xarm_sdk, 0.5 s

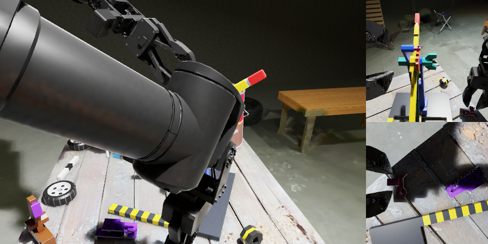R 479 -237 30, -11 11 -99, 65 76 2, 30. L 541 1 300, 65 -43 -63, -56 30 -77, 39. Camera 424 -588 467, 16 90 -41, 99 -17 0
right.set_servo_cartesian([479.4, -237.4, 30.4, 179.1, -9.2, 139.9])
right.set_gripper_position(279)
left.set_servo_cartesian([540.8, 1.4, 299.7, -129.1, -2.7, -121.5])
left.set_gripper_position(355)

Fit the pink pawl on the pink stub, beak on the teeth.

right.set_servo_cartesian([479.1, -237.3, 24.0, 179.3, -9.1, 139.9])
right.set_gripper_position(287)
left.set_servo_cartesian([540.8, 1.5, 299.5, -129.2, -2.6, -121.4])
left.set_gripper_position(359)
